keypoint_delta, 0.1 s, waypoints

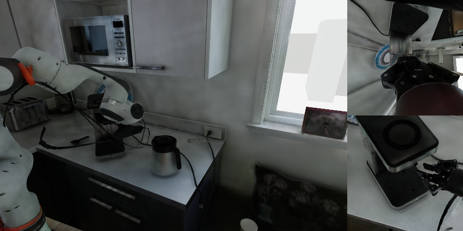R -360 451 1048, -59 43 68, -77 -3 -64, 28. Camera 696, -1 37 93, 100 2 0

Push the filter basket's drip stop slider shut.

R500495506498498500505501506
